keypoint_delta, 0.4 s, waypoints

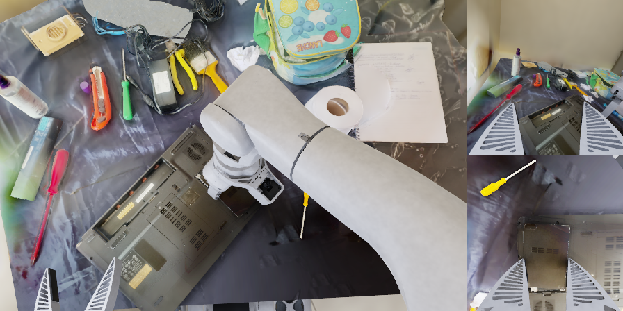R 18 726 153, -4 100 1, -66 -2 -75, 76. L -230 608 -28, -3 35 94, 94 -30 14, 118. Camera 781, 4 96 28, 100 -4 0

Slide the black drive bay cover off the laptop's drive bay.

R501500500507501509492501492
